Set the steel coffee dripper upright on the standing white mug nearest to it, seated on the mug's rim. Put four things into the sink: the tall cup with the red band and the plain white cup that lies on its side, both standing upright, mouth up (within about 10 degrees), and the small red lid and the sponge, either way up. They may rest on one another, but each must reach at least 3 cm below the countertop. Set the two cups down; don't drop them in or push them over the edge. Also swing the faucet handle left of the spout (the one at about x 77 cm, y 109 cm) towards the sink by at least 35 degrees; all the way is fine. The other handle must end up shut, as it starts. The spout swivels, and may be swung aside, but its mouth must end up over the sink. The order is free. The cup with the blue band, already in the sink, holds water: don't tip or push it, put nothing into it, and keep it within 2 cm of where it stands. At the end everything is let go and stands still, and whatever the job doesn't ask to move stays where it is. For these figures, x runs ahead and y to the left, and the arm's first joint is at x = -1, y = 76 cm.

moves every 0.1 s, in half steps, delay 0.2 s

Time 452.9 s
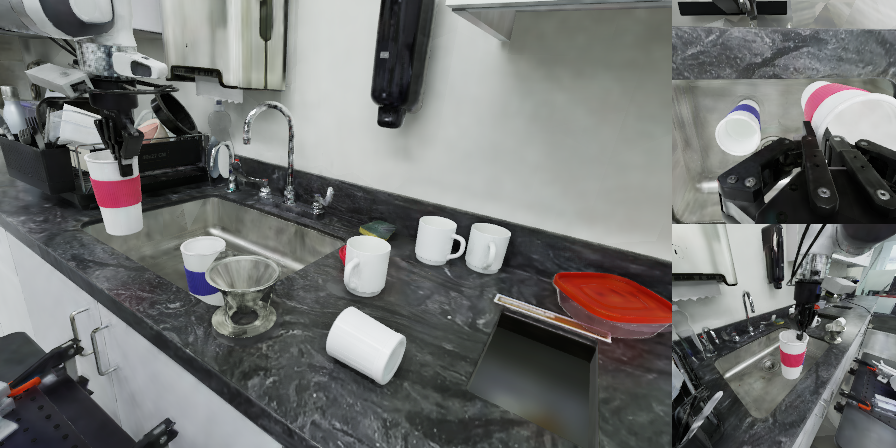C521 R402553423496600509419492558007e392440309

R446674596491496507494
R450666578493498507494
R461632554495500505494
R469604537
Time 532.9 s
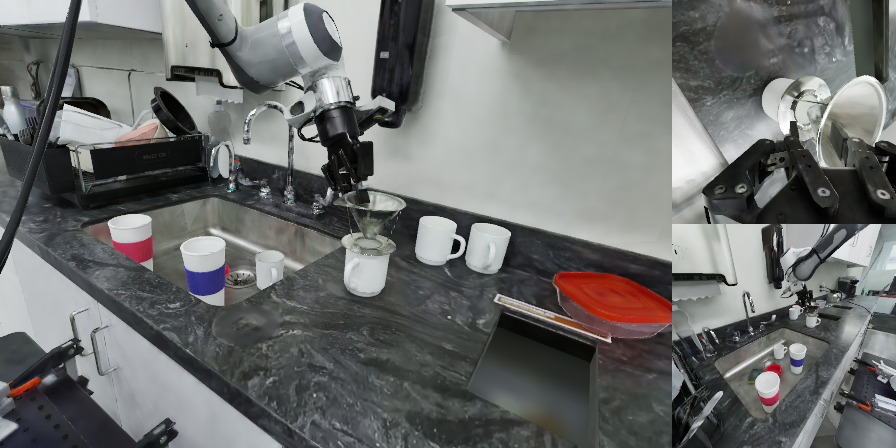C521 R514554405531586458548448429035e434452338

R477452519
R469438526
R462430532
R464438528497498506500
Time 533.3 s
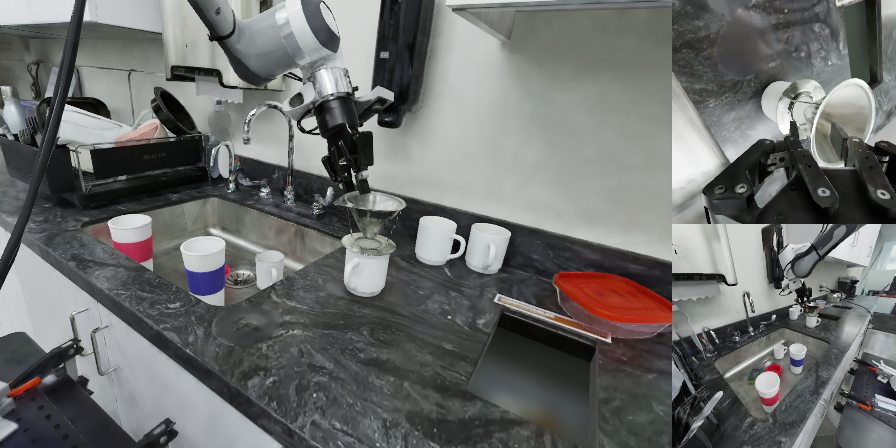C521 R514548407533585459547447429035e432451338

R469450522497498508500
R476474511497498508500
R483490504499500508500
R488500499499500508500
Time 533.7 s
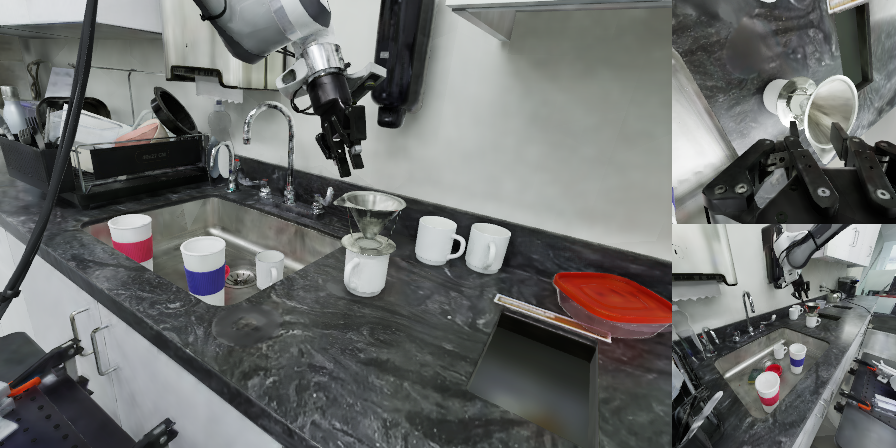C521 R510539412534585459547447429035e430451339

R488502497497500508500
R488502497497500508500
R488502497497500508500
R490502501499500506500
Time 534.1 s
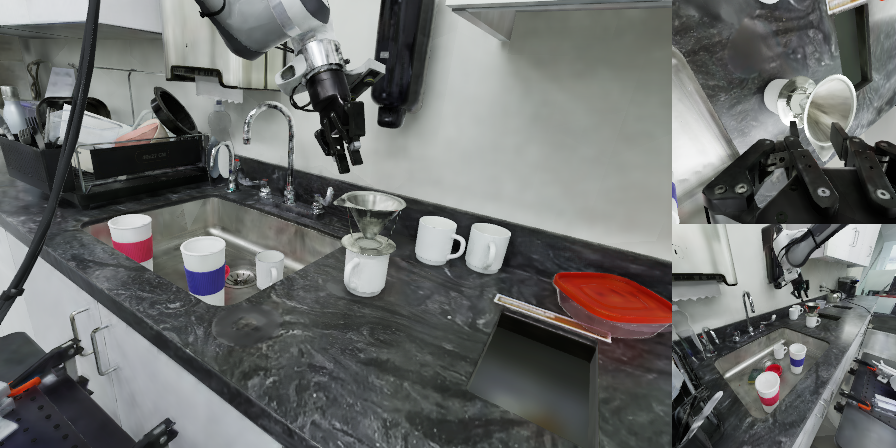C521 R510538412533585459547447429035e430451339

R494502501
hold
hold
hold
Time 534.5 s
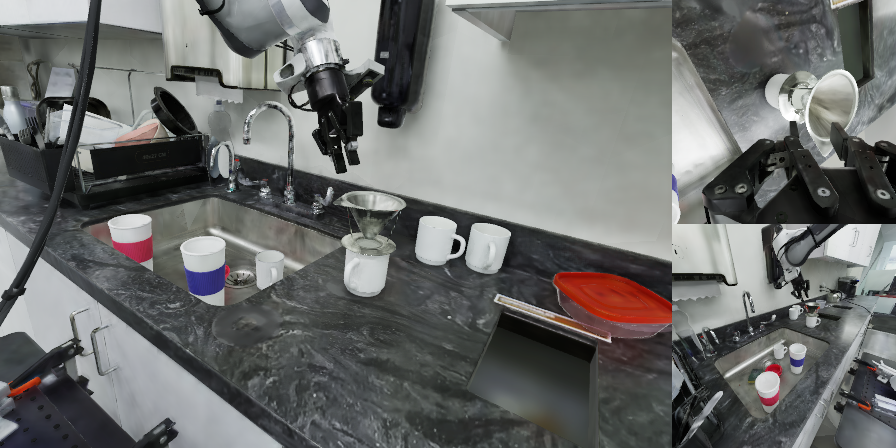C521 R508538411531585458548448430035e430451339

R504502500
R502502500
R502502502
hold
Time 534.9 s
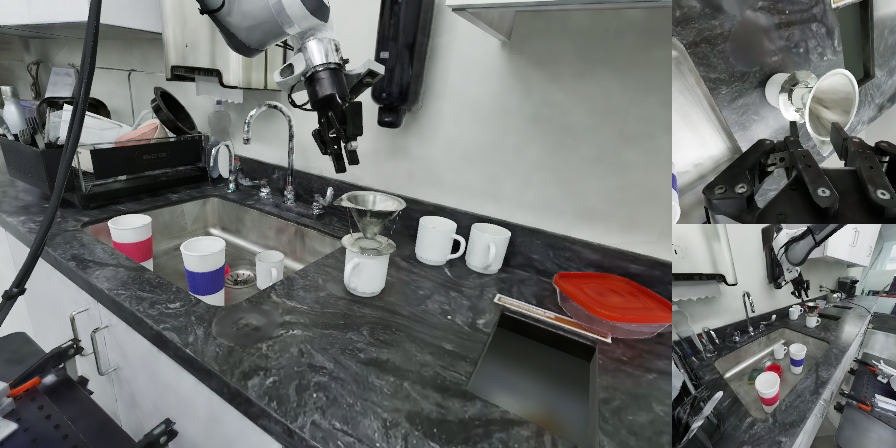C521 R509538411531585458548448430035e430451339

hold
hold
hold
hold
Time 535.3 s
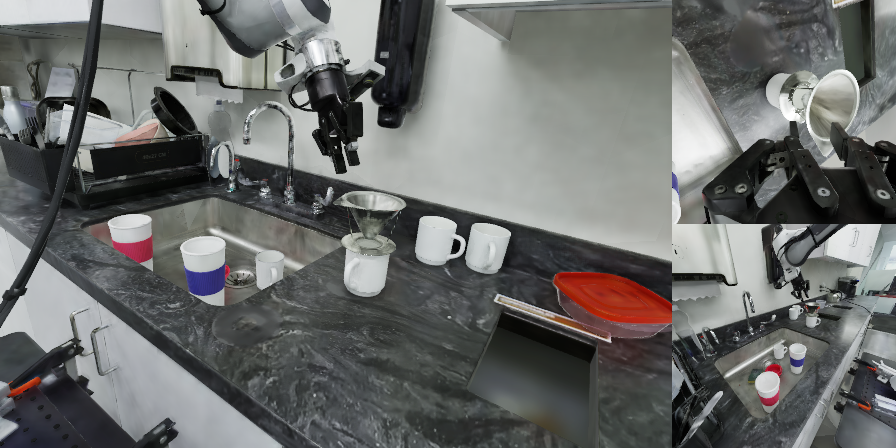C521 R509539412531585458549448430035e430451339

hold
hold
hold
hold
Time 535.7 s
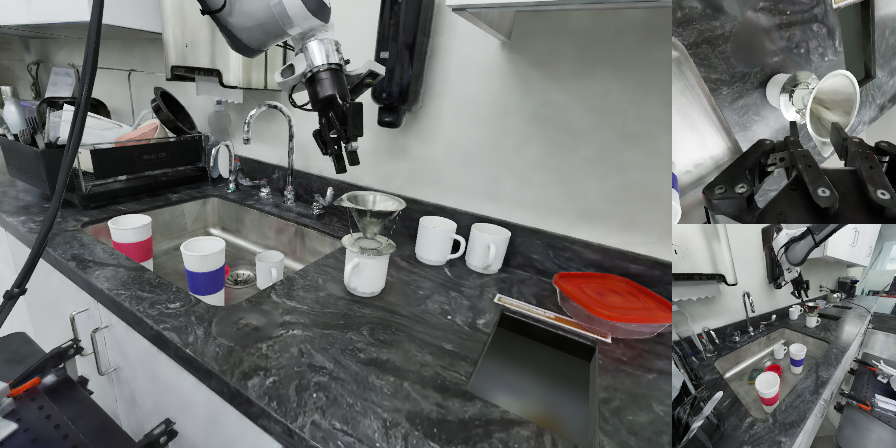C521 R509539412531586458549448430035e430451339

hold
hold
hold
hold
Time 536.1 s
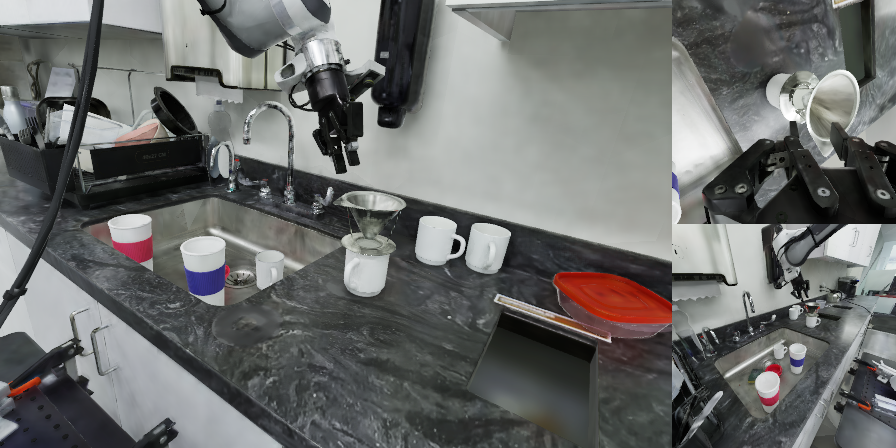C521 R509539412531586458549448430035e430451339

hold
hold
hold
hold
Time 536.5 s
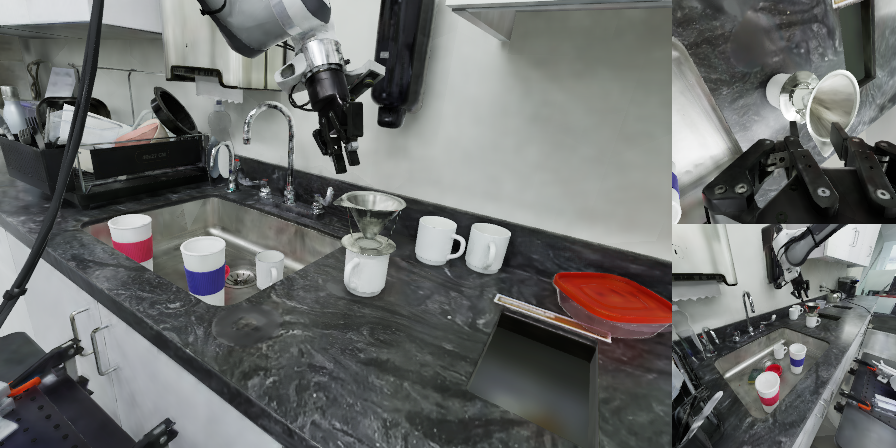C521 R509539412531586458549448430035e430451339

done
